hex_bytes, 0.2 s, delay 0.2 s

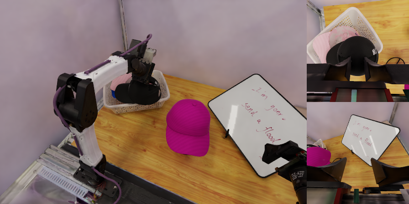R 406 497 239, 34 21 92, 87 29 -39, 85. L -44 536 649, 29 72 63, 90 2 -44, 34. Camera 732, 0 73 68, 100 1 0

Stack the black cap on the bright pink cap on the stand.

8008008008008008000008F18006DE7F67F3805FFF
